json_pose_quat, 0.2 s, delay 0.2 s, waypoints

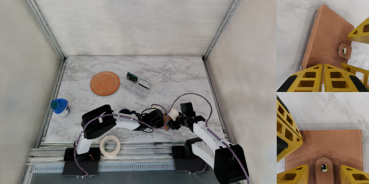R 187 -210 35, 33 40 -85, 78 -63 0, 37. L 182 -160 32, 29 -62 -73, -31 -78 54, 0. Camera -160 16 970, 51 -3 -86, -2 -100 2
{"right": {"position": [0.187, -0.210, 0.035], "rotation": [0.115, -0.869, -0.415, -0.246], "gripper": 0.037}, "left": {"position": [0.182, -0.160, 0.032], "rotation": [0.313, 0.924, -0.105, 0.193], "gripper": 0.000}}

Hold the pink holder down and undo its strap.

{"right": {"position": [0.188, -0.209, 0.035], "rotation": [0.118, -0.866, -0.415, -0.252], "gripper": 0.029}, "left": {"position": [0.178, -0.149, 0.019], "rotation": [0.288, 0.934, -0.104, 0.186]}}
